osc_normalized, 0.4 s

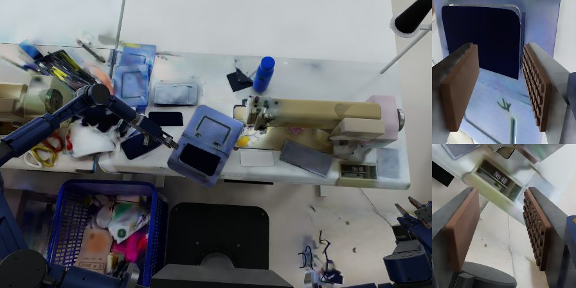R 230 -503 315, 55 0 -84, 51 -80 33, 30. L 428 195 73, -25 -59 -77, 31 71 -64, 29. Camera 144 20 1174, 26 1 -97, 5 -100 0

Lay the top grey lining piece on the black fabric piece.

[0.000, 0.000, 0.000, 0.000, 0.000, 0.000, 0.17, 0.004, -0.005, 0.004, 0.012, 0.027, 0.037, 0.20]
